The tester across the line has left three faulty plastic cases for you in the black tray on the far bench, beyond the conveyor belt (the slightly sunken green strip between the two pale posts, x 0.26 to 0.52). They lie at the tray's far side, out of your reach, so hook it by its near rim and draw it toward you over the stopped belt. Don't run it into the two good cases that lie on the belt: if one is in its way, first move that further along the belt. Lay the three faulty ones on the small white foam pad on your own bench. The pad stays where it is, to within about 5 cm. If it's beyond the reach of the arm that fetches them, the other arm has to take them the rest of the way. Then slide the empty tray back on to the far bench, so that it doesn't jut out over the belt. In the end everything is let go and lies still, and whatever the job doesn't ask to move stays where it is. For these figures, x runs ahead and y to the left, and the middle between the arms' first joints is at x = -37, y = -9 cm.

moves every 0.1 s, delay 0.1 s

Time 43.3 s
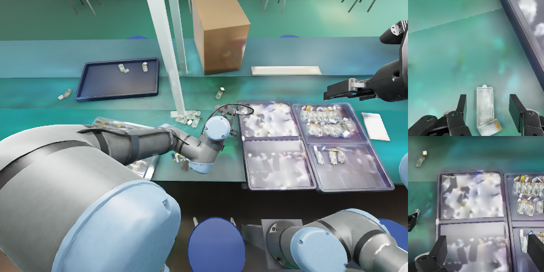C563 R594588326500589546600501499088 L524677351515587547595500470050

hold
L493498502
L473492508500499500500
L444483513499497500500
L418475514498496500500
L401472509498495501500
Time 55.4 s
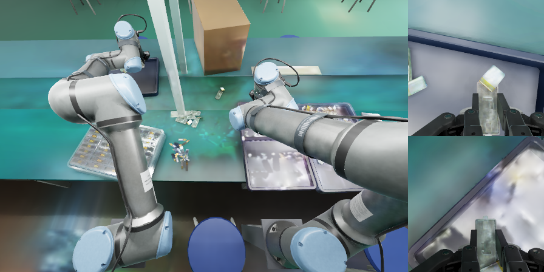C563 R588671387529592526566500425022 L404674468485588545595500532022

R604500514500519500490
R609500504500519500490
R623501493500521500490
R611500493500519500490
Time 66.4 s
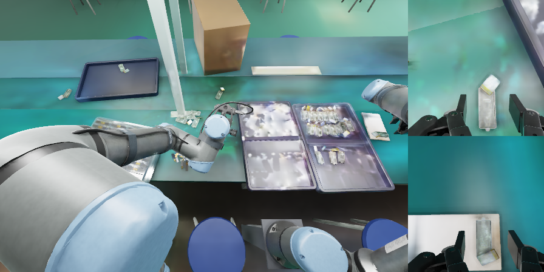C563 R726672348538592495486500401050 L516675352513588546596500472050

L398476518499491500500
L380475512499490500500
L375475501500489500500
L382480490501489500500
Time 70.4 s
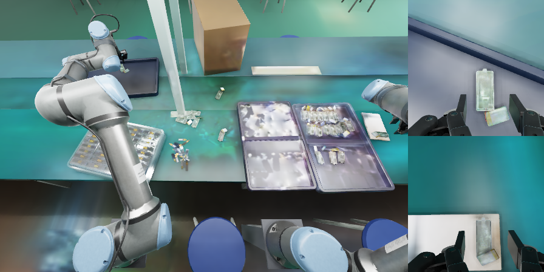C563 R726672348538592495486500401050 L369674467477588542587500549050

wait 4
R496500504500499500500
R484500514500497500500
R464500529500493500500
R442499544500489500500
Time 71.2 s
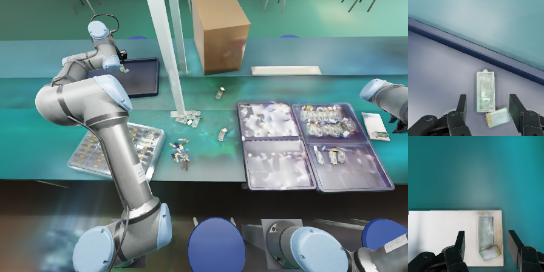C563 R721672352539592496490500401050 L369675467477588542587500549050

R422499554500486500500
R403499560500483500500
R386500560500480500500
R370500557500478500500
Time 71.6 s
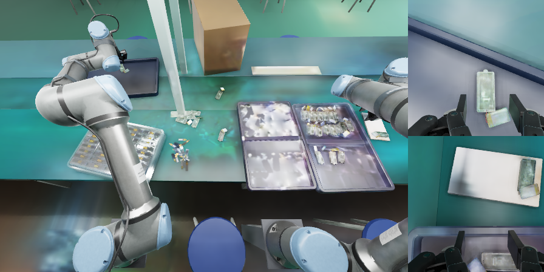C563 R689672373538592504510500401050 L369675467477588542587500549050

R359501549500477500500
R348501539500475500500
R401501521500483500500
R398501511500483500500
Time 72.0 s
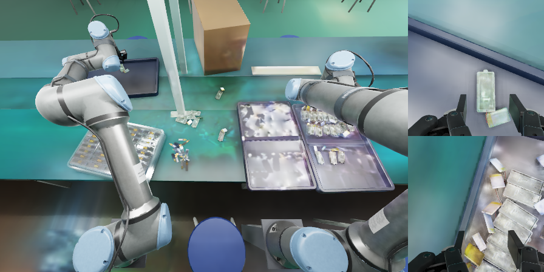C563 R639673387536592514538500408050 L369675467477588542587500549050

R386502503500481500500
R396501502500482500500
R401501493500482500500
R393503482500480500500
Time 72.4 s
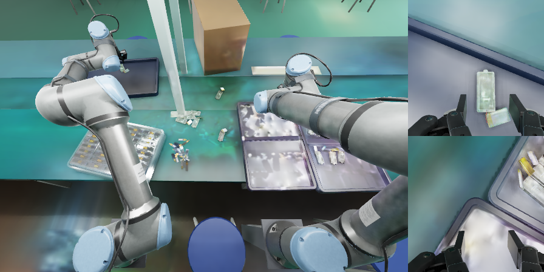C563 R600673386531592522559500419050 L369675467477588542587500549050

R356505467500473500500
R369505457501474500500
R383504450501475500500
R399505446500477500500
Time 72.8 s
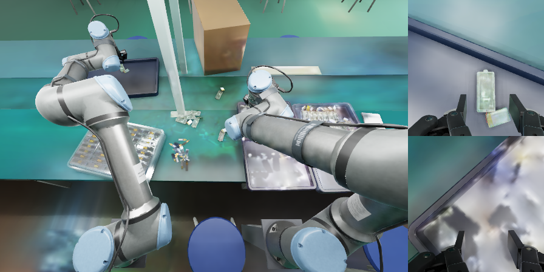C563 R558675373523592531580500439050 L369675467477588542587500549050

R413505445500479499500
R428505447500481500500
R442504452500483500500
R456503460500486500500
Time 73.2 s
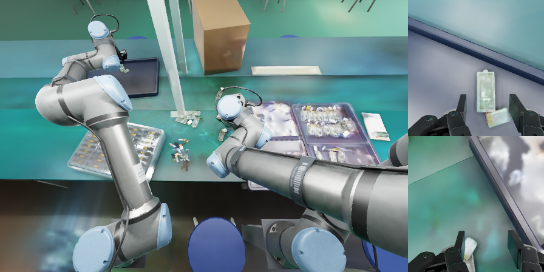C563 R530676354515592536592500461050 L369675467477588542587500549050

R468503469500490500500
R482502481500494500500
R492501492
R498501498
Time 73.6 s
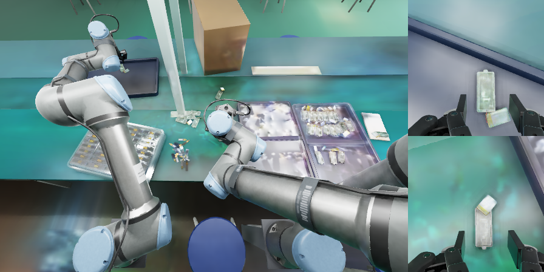C563 R522677345512592537595500470050 L369675467477588542587500549050

hold
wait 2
R500506502 L499505502
R501512504 L498511504
R502516506 L497515506
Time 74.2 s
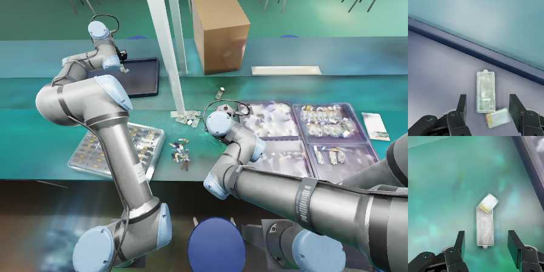C563 R522679346512592537595500470050 L369677468477588542587500549050

R503516506 L496514506
R503516506 L496513507500501500500
R503516506 L496513507
R503514505 L498512506
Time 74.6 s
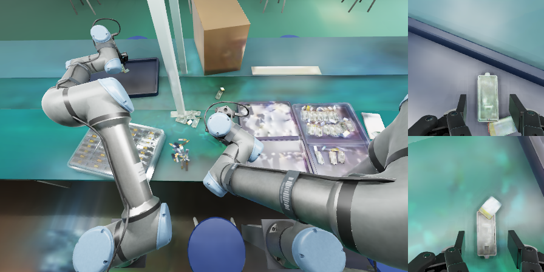C563 R523684348512592537595500470050 L367681470477588542588500548050

R502511504 L499510504
R502509503 L499508503
R501507502 L499505503
R501506502 L499504503
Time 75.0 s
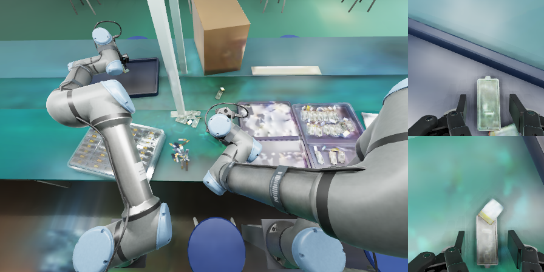C563 R523687350512592537595500470050 L367685471477588542588500548050

R501503501 L499502502
R501502501
R500500500500500500460 L500500500500501500460
R500500500500500500460 L501500500500501500460
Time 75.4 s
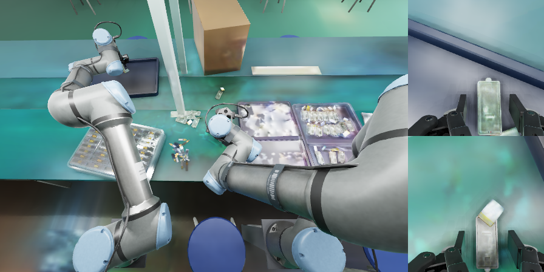C563 R524688350512592537595500470042 L367685472477588542588500548042

R500500500500500500460 L501499500500500500460
R500500500500500500467 L500499500500500500464
R500499500500500500478 L500499500500500500477
R500499500500500500478 L501498500500500500477
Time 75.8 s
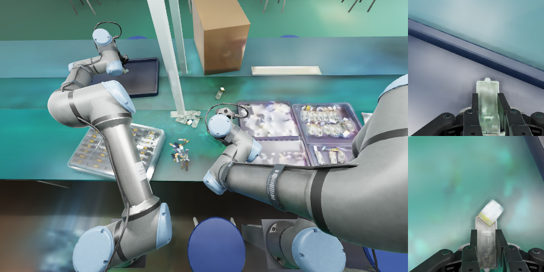C563 R524688350512592537595500470022 L367685472477588542588500548023

R500493500500500500478 L500493498500500500477
R500488500 L500489496
R500483501 L500485495
R499483501 L500485494
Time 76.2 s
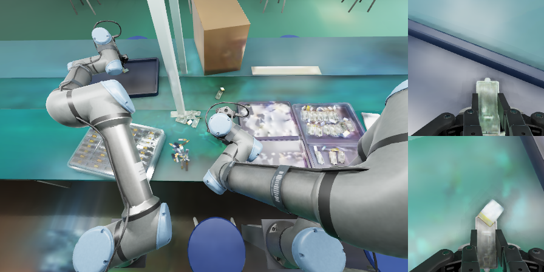C563 R524685350512592537595500470022 L367682471477588542588500548023

R499485501 L500487495
R499485500 L500488495
R500485500 L499488496
R499483501 L499486495
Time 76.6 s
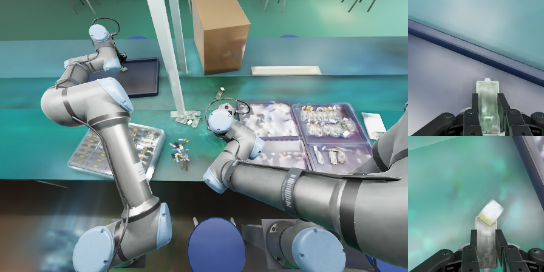C563 R524680350512592537595499470022 L367678469477588542588500548023

R499483501 L499485495
R499484501 L500487495
R500490500 L500492497
R500496500 L499496498
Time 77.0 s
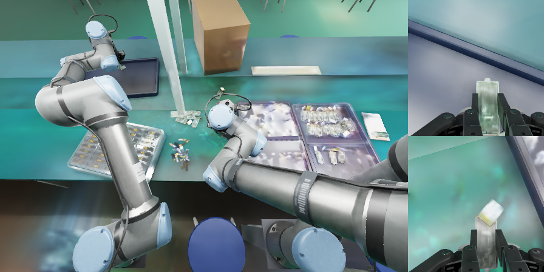C563 R524674350512592537595500470022 L367674468477588542588500548023

hold
hold
hold
hold
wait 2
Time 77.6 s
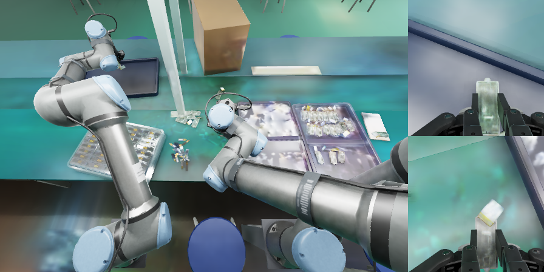C563 R524674350512592537595500470022 L367674467477588542588500548023

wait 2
R502500503500501500490
R510499512500504500490
R523497525500508500490
R538497539500513500490
R553496549500517500490
